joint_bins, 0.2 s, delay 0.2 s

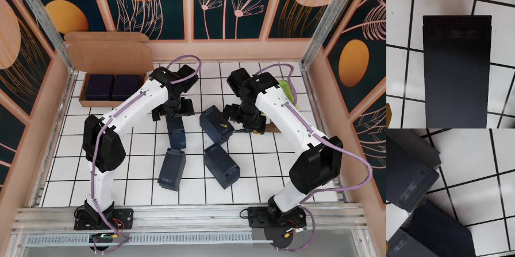R joints 27 92 89 -82 0 41, 268 -178 179, 6 2 -100, -27 -96 -4, 92. L joints -40 117 113 -79 -9 -50, 336 61 156, 19 5 -98, 18 -98 -2, 91. Camera -166 -7 939, 49 -1 -87, -2 -100 0

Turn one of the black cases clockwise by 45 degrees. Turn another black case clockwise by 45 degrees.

150 128 124 133 129 107 251 128 128 128 128 128 128 252
